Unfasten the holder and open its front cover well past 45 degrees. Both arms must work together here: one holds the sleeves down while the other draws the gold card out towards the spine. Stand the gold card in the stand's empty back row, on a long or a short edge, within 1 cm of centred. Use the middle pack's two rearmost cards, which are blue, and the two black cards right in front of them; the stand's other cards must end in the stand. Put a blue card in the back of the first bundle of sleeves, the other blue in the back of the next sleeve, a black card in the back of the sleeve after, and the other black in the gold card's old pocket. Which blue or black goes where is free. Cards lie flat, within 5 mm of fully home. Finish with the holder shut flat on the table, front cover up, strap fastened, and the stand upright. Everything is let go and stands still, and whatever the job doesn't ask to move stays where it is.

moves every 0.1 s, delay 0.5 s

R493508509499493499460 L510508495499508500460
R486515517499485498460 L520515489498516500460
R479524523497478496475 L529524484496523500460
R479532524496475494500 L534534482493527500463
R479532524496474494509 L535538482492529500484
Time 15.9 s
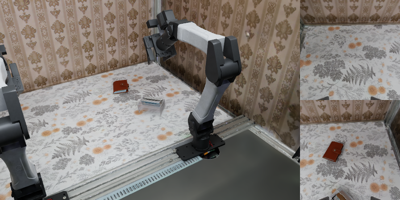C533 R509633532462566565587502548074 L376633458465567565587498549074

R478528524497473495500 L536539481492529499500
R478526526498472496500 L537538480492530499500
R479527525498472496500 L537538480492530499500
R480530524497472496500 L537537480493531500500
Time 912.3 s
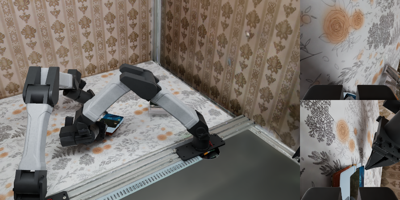C533 R456684483495545589513412545002 L454684507566568533560427533000

R500498502 L497503498
R500498502 L496503498
R500498502 L497503498
R500498502 L497503498
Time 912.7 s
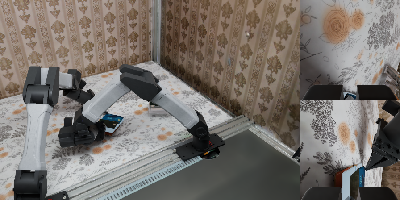C533 R455684482494545589513412545002 L454684507565568533560427533000

R500498501 L497503498
R500498501 L497503498
R501499501 L496503498
R500499500500502500505 L497503498
R499498500500503500500 L497503498
R497499499500504500500 L497503498
R498503498500504500500 L497503498
R499506498500504500500 L496503498
R500506498499505500500 L497503498
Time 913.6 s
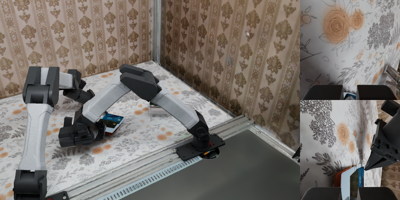C533 R455684482493544589514412545002 L454684507565568533560427533000

R500506498499504500500 L497503498
R500507498 L497503498
R502507498 L496503498
R503507499 L497503498
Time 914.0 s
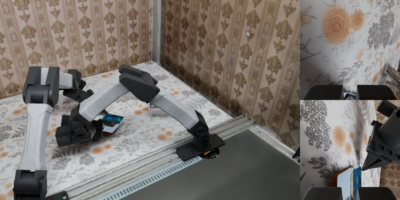C533 R454682482495544590515411544001 L454684507565568533560427533000

R503506499 L497503498
R502506499 L497503498
R502505499 L496503498
R501504499 L497503498
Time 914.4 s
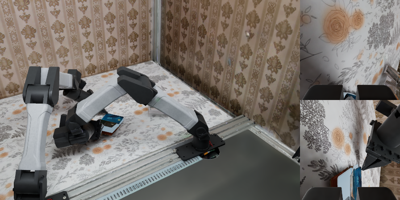C533 R453682482498543590518411543001 L454684507565568533560427533000

R501503499 L497503498
R501502499 L496503498
R501502499 L496503498
R501502499 L497503498
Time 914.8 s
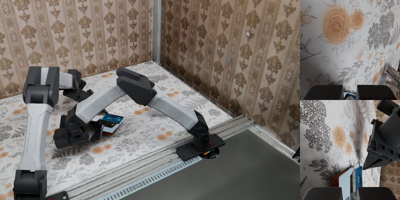C533 R453683482499543590517411543001 L454684507565568533560427533000

L497503498
L496503498
L496503498
L497503498
R502500500 L497503498
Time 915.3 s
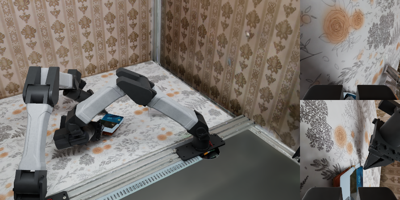C533 R454683481499544590517411543001 L454684507565568533560427533000

R502500500 L496503498
R503501501 L496503498
R503500502 L496503498
R504500503 L496503498
R505500504 L496503498
R505500504 L497503498
R506499505 L496503498
R506498506 L496503498
R506497507 L497503498
R506496508 L497503498
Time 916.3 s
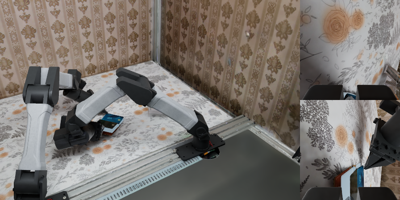C533 R454683481499544590517412544001 L454684507565568533560427533000

R506496508 L496503498
R507496509 L496503498
R507496509 L497503498
R507495509 L497503498
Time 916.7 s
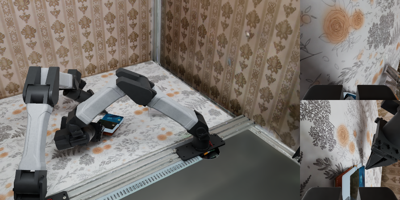C533 R454684481499544590517412544001 L454684507565568533560427533000

R507495508 L497503498
R506495508 L496503498
R506495508 L497503498
R506495508 L497503498
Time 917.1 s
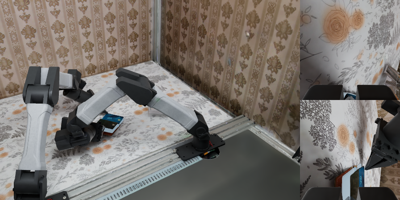C533 R454684482498543590515411543001 L454684507565568533560427533000

R506495508 L497503498
R506495508 L497503498
R506495508 L497503498
R503495506 L497504498
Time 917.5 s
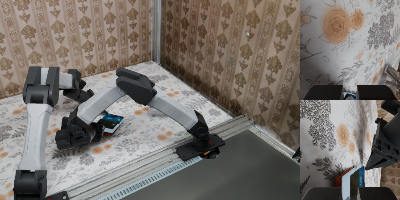C533 R454685482498543590516411543001 L454684507565568533560427533000

R497492498 L496503498
R495492494501497502500 L496503498
R495493495501498502500 L496503498
R496494496 L497503498
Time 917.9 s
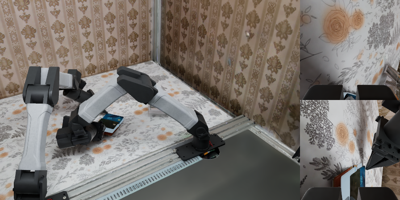C533 R456685484500545589517412544002 L454684507565568533560427533000

R496496497 L496503498
R496496497 L496503498
R496496497 L496503498
R496497497 L496503498
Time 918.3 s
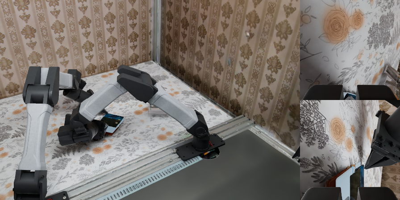C533 R457685486502545589517412544002 L454684507565568533560427533000

R496497498 L496503498
R496497499 L496504498
R497498500 L496503498
R498499501 L496503498
L496504498
L496503498
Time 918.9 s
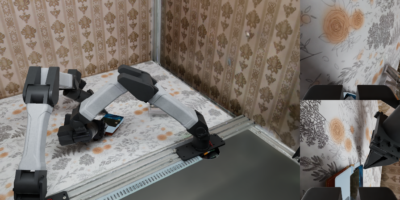C533 R457684485501545589516412544001 L454684507565568533560427533000

L496504498
L496503498
L497503498
L496503498
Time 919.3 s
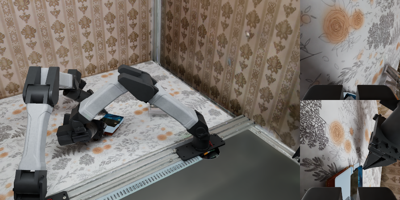C533 R456684485500545589517412544001 L454684507565568533560427533000

L496504498
L496503498
R501501502 L496504498
R501501503 L496503498
R502501504 L496503498
R503501505 L496504498
R503501506 L496503498
R506501507 L496503498
R508500508 L496503498
R509500509500500497500 L496504498
R509500510500500497500 L496503498
R510500511500500496500 L496503498
R510501511500501496500 L496503498
R509501511500501496500 L496504498
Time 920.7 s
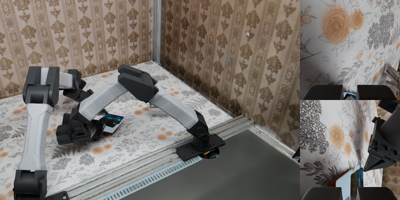C533 R454684485498545589519412544001 L454684507565568533560427533000

R509501510500502497500 L496503498
R509501510500502497500 L496503498
R509501510500502497500 L496503498
R509501510500502497500 L496504498
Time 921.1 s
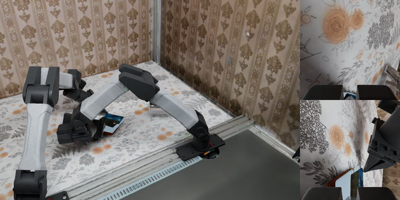C533 R454684485497545589518412544001 L454684507565568533560427533000

R508501508 L496504498
R505501503 L496504498
L496504498
L496503498
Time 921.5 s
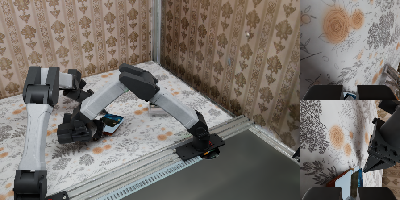C533 R455684485497545589518412544001 L454684507565568533560427533000

L496503498
L496504498
L496503498
L496503498
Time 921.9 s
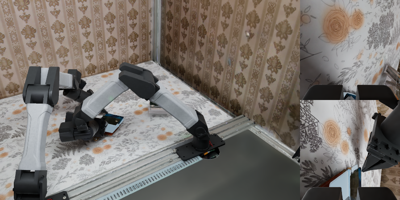C533 R457684488500544590517412544001 L454684507566568533560427533000

L496504498
R500500499500499500514 L496504498
R500500499500499500509 L496504498
L496504498
R498501498500500500495 L496504498
R498500499 L496504498
R497501499 L496503498
R497501499 L496503498
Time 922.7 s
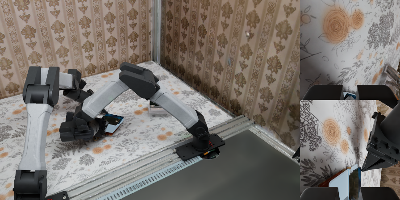C533 R457684488500544590516412544010 L454684507566568533560427533000

R497501499 L496503498
R497501499 L496504498
R497501499 L496504498
R497501497 L496503498
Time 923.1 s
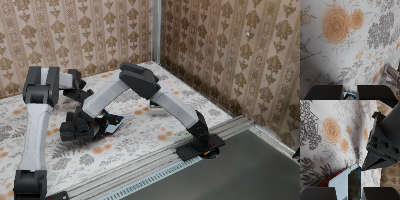C533 R457684488499545589516412544009 L454684507565568533560427533000

R498502495 L496503498
R499504494 L496503498
R499507493 L496504498
R499508491 L496503498
R499509490 L496503498
R499509489 L496503498
